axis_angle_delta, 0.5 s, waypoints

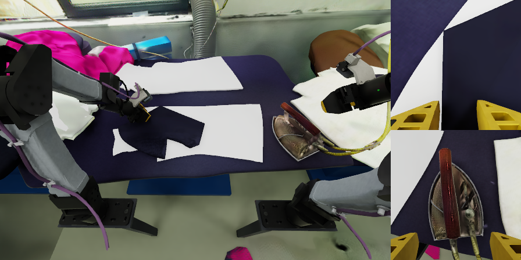R 260 -402 213, 46 16 -87, 32 -95 -1, 58. L 393 221 22, 39 -52 -76, -80 -60 0, 27. Camera -84 -8 553, 59 2 -81, 1 -100 -1

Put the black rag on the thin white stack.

right position: -0.4 0.2 1.3; rotation: -0.17 -0.59 -0.79 1.4
left position: -0.2 0.4 -1.2; rotation: 0.04 0.86 0.51 1.7; gripper: 0.0
